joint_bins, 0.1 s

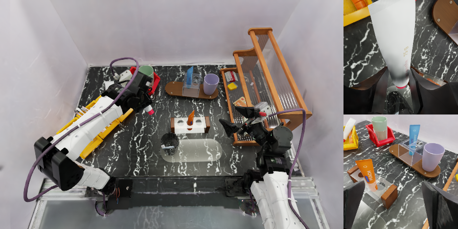R joints -6 27 16 15 -43 4, 245 -213 227, 80 60 5, 60 -80 -1, 90. L joints -33 84 78 -52 -26 -60, 321 146 204, 65 9 -75, 45 -84 29, 29. Camera -123 11 849, 51 2 -86, 0 -100 -2

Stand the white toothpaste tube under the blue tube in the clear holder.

128 128 128 128 128 128 254 128 122 116 144 136 140 0
